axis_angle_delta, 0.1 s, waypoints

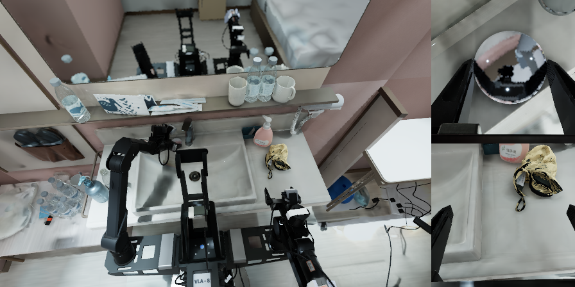R 137 -337 199, 95 1 -30, -1 -100 -5, 105. L 502 130 77, 58 -40 -71, -56 -83 0, 66. Camera -195 -47 1055, 57 -4 -82, -7 -100 0

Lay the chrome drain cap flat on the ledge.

right gripper: 10.5
left position: 0.1 0.1 0.2; rotation: -0.09 -0.94 0.34 0.6; gripper: 8.0
